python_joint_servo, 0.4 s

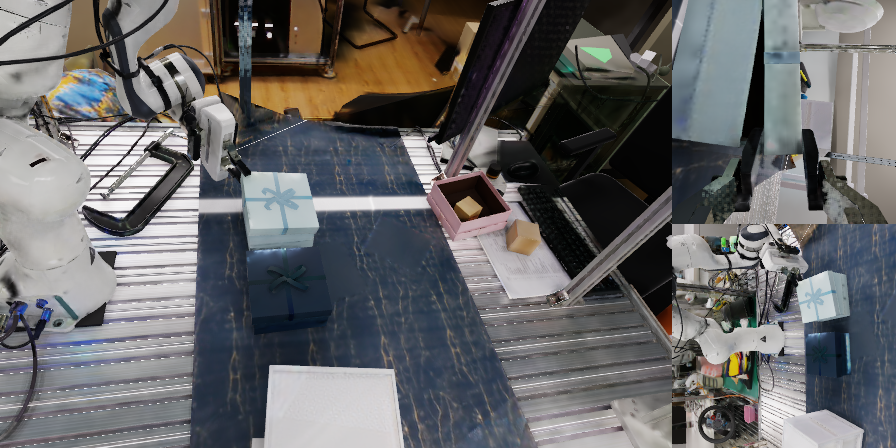R joints 54 30 11 -131 -60 85 119, 330 207 107, 53 -83 -18, 13 -13 98, 28. Camera 317 -508 773, 22 63 -74, 97 -17 15
arm.servo_j([0.937, 0.529, 0.195, -2.285, -1.043, 1.484, 2.069])
arm.gripper.move(0.028)

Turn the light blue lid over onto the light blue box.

arm.servo_j([0.946, 0.552, 0.204, -2.266, -1.035, 1.480, 2.062])
arm.gripper.move(0.017)
